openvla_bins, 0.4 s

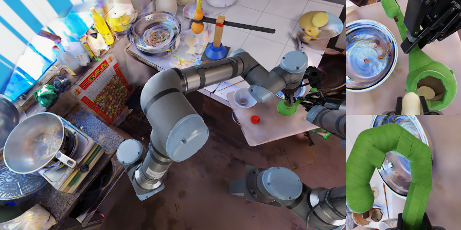R 644 -74 885, -43 -29 86, 27 86 42, 24. L 539 -92 830, 47 26 84, 7 94 -33, 22. Camera 973, -11 -41 -91

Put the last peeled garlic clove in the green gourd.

128 128 128 128 128 128 1 129 129 128 128 129 128 0
